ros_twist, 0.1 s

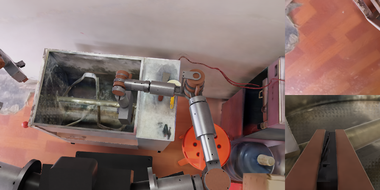R 318 -93 -88, -15 -13 -98, 99 -3 -14, 0. L 464 456 30, 0 0 -100, -68 -73 0, 72. Camera 34 -179 1265, 28 2 -96, 7 -100 0

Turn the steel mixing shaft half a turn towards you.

right_twist: {linear: {x: -0.037, y: 0.003, z: -0.050}, angular: {x: 0.00, y: 0.12, z: -0.02}}
right_gripper: {position: 0.000}
left_twist: {linear: {x: 0.000, y: 0.000, z: 0.000}, angular: {x: 0.00, y: 0.00, z: 0.00}}
left_gripper: {position: 0.072}
